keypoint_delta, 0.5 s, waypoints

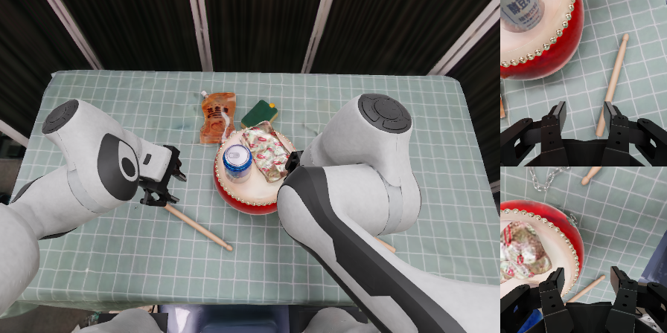R 96 640 182, -21 98 -5, 24 0 -97, 55. L -174 710 222, 34 94 -5, -28 4 -96, 45. Camera 854, 1 93 36, 100 -1 0

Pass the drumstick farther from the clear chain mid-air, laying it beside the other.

R500500500499500504501500496 L499539479428509503456515501
